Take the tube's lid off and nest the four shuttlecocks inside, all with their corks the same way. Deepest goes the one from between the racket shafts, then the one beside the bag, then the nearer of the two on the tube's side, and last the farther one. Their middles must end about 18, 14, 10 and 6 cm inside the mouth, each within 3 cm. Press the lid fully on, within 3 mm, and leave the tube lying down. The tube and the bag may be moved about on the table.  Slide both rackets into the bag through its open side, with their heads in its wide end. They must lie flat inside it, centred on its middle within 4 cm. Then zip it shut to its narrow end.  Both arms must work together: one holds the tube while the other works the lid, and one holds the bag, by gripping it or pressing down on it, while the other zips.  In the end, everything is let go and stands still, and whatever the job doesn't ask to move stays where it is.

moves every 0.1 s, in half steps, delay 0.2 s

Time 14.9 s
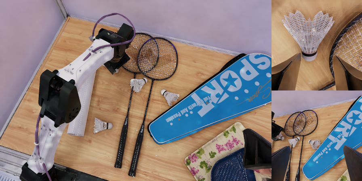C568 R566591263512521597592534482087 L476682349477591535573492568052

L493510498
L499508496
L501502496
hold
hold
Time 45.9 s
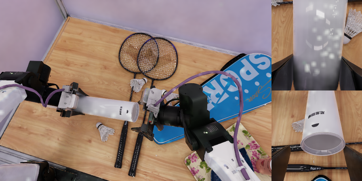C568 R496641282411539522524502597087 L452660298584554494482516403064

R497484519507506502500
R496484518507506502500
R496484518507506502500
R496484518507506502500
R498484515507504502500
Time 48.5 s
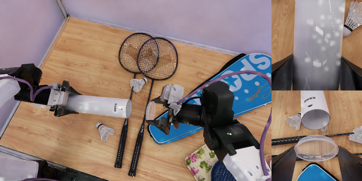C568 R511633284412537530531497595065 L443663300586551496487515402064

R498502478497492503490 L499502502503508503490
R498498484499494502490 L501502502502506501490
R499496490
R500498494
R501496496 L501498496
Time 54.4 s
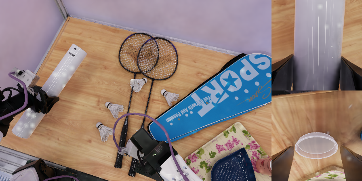C568 R523687246504600502533497594075 L416661310549551571583499444064

R501408502
R496370509
R495350514
R499368521506512500500
R505396526507526494500
R506434540512552489500
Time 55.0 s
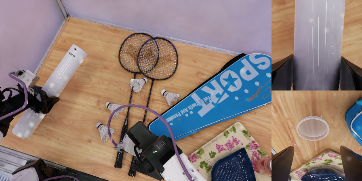C568 R519668250502600504533496594075 L416661309549551571583498444064

R504458555519574487500
R503486574526590487500
R500496587532598488500
R495498599540600494500
R489498608545602497500
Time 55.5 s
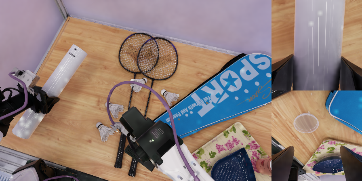C568 R516660259510599510563486576075 L416661309549551571583498444064

R488498611550600501500
R486498619555600504500
R486496621558600510500
R485494626561598513500
R486494628567598518500
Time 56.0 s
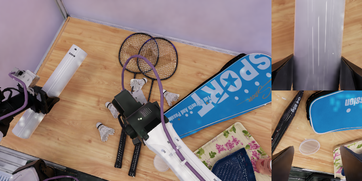C568 R512662276521595524592473527075 L416661309550551570582498443064

R484492628567596520500
R484492630570594523500
R485490634573592526500
R487488634576590530500
R490486635578588531500
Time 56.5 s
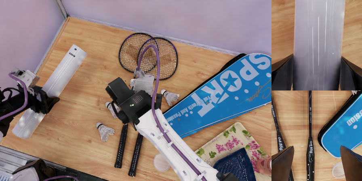C568 R506664297529586541592485465075 L416661309550551570582498443064

R488486635579582533500
R487486634579578535500
R483502635562558525500
R478512636545540515500
R488506606531524508500
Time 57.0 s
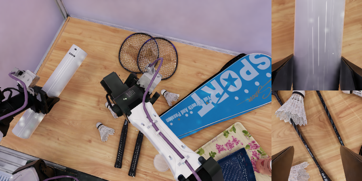C568 R501667314535576554572515433075 L416661309550551570582498443064

R512500561518516499500
R536490520509512494500
R532472519511510495500
R530472519511510495500
R530472519511510495500
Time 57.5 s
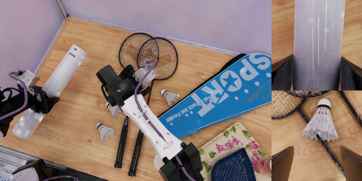C568 R496671325534574558566525430075 L416661309550551570582498443064

R527472518511508495500
R518476514508506498500
R506478509506502498500
R497480503
R494484502
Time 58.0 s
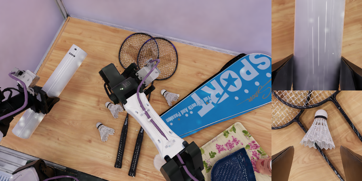C568 R501670327539571559564525428075 L416661309550551570582498443064

R493490498
R493492498
R493492498
R496492499
R498492499
R498494501
R498494499
R498494499
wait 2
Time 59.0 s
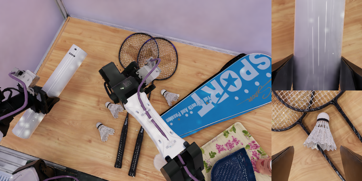C568 R501668328539570560564526428075 L416661309550551570582498443064

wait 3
R499524504494496508500
R500542506491494513500
R498552507488492516500
R502558514491494513500
R501552520494496510500
R501550518498498507500
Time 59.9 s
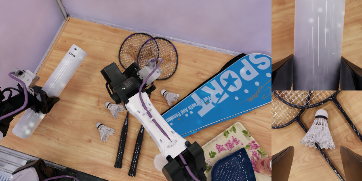C568 R501671328535573558564526428075 L416661309550551571582498443064

R498550517497496505500
R500556515494496502500
R504558514494498502500
R505560513494498500500
R506566515494498502500
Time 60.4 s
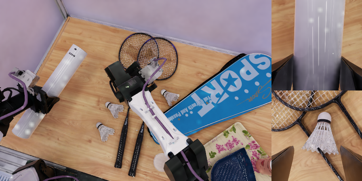C568 R501672330533574559564529429075 L416661309550551571582498443064

R503568512494498500500
R502568508492498500500
R503570503491498498500
R502570501489498499500
R502570501489498499500
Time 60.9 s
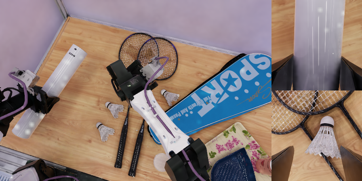C568 R502672332532573561564531429075 L416661309550551571582498443064

R504572501489498497500
R504568499489498497500
R503552497491498498500
R501526496
hold
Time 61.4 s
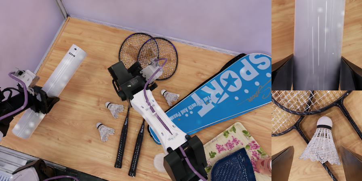C568 R502680332533575557564527428075 L416661309550551571582498443064

R497490503
R498492501
R500492500
R500492500
R500492500
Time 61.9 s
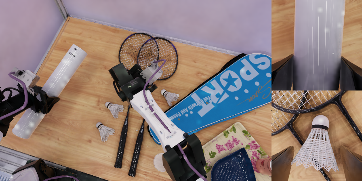C568 R502682332532576557565526429075 L416661309550551571582498443064

R500492500
R500492500
R500492500
R500492500
R500494500502502499494 L500500500500500500504
R500494500502502499494
R500492500502502499488
R500492500502502499488
R500492500502502499488
R500492500502500499488
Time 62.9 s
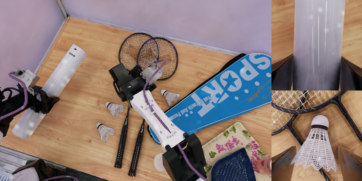C568 R502682332532576557565526429060 L416661309550551571582498443064

R500492500502500499488
R500492500502500499488
R500492500502500499488
R502492501502500499494
R502492501502500499494
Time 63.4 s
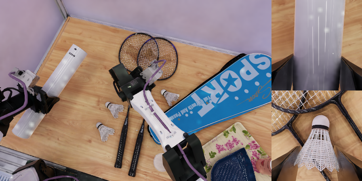C568 R502682332532576557565526428054 L416661309550551571582498443064

R496448485502500499494
R489404468502500499504
R496378453496492499500
R498364445493480498500
R504388443482452494500
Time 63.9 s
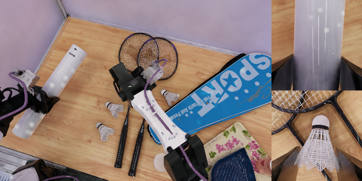C568 R503675329532576556564526428054 L416661309550551571582498443064

R512426441468426490500
R517466440461406485500
R521492447459394484500
R525498452465386486500 L530500490504526501500
R518484458473380493500 L560498478507552502500
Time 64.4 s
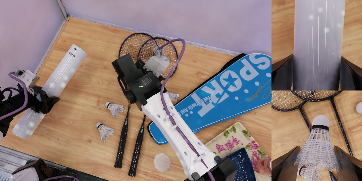C568 R507655318514583554589513456054 L416661309550551570582498443064

R510472458483376498500 L587498469511574503500
R504462460490374503500 L603500459511586503500
R503464458499372504500 L609502451511592501500
R505466457504372507500 L610504445511592501500
R508470452509372510500 L609502441510592499500
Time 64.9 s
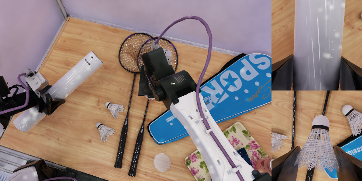C568 R513650309488589545599508510054 L428660308571549551556505417064

R509466454514374513500 L607502435510592497500
R507468449521374515500 L605500433510592497500
R504468445524376521500 L600498431508590498500
R496474443529376525500 L571498438503564495500
R490474445535378530500 L540496446498538494500
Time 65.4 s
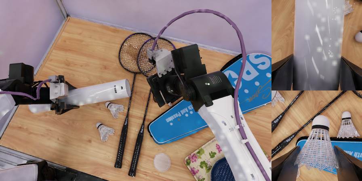C568 R520643301460585534572506569054 L448660304586549509501516401064

R477480436528402528500 L514496457492516494500
R464482427521426525500 L504494466490506494500
R441488418512452522500 L505494472488502495500
R427490420507468521500 L504496474488500495500
R428492446505478517500 L505496478488500495500
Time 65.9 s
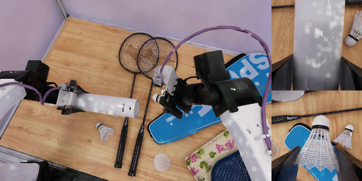C568 R522640289441578520531499595054 L453660300587549496484520403064

R440494476503482518500 L504498482491500496500
R459496502500490516500 L501500487493500498500
R472504505496492516500 L500502494
R474506503495494514500
R473506501493492514500
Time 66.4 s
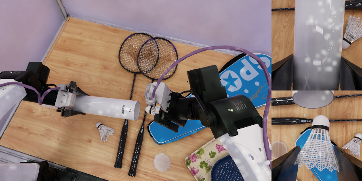C568 R517639282438576520524495597054 L453659298588547493484516402064

R475506500493494514500
R479508499492494510500
R485510500494496508500
R492508500495498503500
R496500499
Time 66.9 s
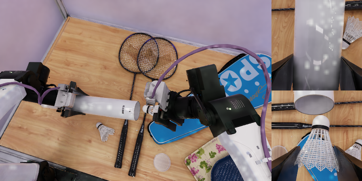C568 R514639282433573516522499598054 L453659298588547493484515402064

hold
hold
hold
R484506500497488497500
R465516501495478495500
R453520502495478495500
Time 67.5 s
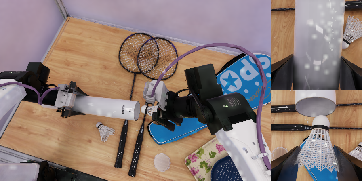C568 R512639283433572514521500598054 L453659297588547493485515402064

R451526496495482495500
R461518492497490497500
R467504498
R472500505
R480498509
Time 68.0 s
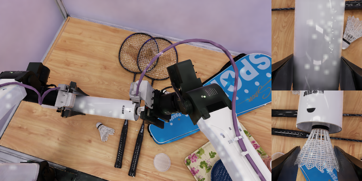C568 R504644282433574505512504599054 L453659298588547493485515402064

R485502512
R487502512
R485502512
R481502513
R481502513
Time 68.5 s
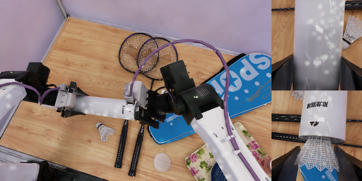C568 R500645283432573505511504599054 L453659298588547493485515402064

R487502514505502497500
R495500514505502497500
R497500513505502497500
R499500513505502497500
R499500511505502497500
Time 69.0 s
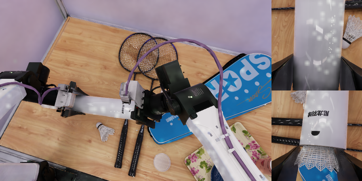C568 R498645283432573504511505599054 L453659298588547494485516402064

R499500511507502496500
R499500511507500496500
R501500510505500497500
R501500510
R502500508
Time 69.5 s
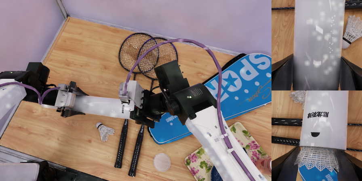C568 R498645283432574505512504599054 L453659298588547494485515402064

R503502505
R503502503
R503502503
R503502503
R503502503
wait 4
R502500501502500499521
R502500501502500499521
R502500501502500499518
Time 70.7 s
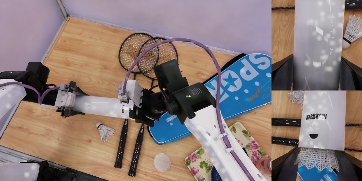C568 R498645284433574505512503599064 L452660298588548495486515402064

R503500503 L505498495
L505498495
L505498495
L505498495
R532480498 L505498495
R564462492 L505498495
R595446485 L503498495
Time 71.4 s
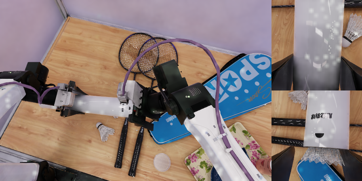C568 R498645284433574505511503599073 L452660298588548495486515402064

R615428480 L501498498
R607442476493514496500 L496498507
R589466477487524491500 L493498514504494499500
R579516492481544482500 L495498514504494499500
R579556510475560476500 L495498514504496499500
